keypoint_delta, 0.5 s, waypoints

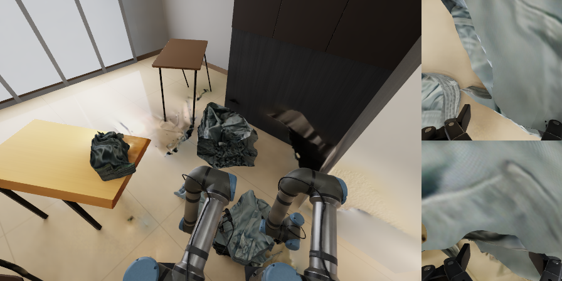R 462 1364 430, -26 96 4, -11 -7 99, 87. L 106 1351 495, 18 96 22, 35 14 -93, 87. Camera 1515, 2 72 70, 100 -3 0

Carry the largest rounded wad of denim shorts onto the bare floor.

R501504496498499494497499503 L506503500503499496500498505
